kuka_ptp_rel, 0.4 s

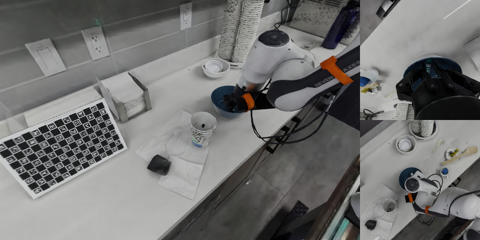R joints 26 11 -17 -136 -20 155 61, 546 75 41, 20 -15 -97, 54 84 -2, 33. Camera 268 600 567, 52 -42 -74, -63 -78 0

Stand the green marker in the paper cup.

PTP_REL {A1 -0.09, A2 0.64, A3 0.05, A4 0.24, A5 -0.11, A6 0.35, A7 -0.07}
GRIP(32.9)
